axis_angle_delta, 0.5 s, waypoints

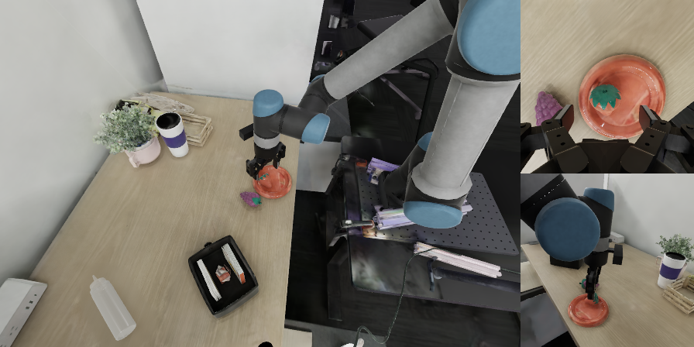R 470 -7 74, 0 0 -100, -73 -68 0, 75. Camera 427 506 766, 7 -58 -81, -99 -12 0

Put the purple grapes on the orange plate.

position: 2.5 6.0 -0.3; rotation: 0.00 0.00 1.00 28.4; gripper: 7.5
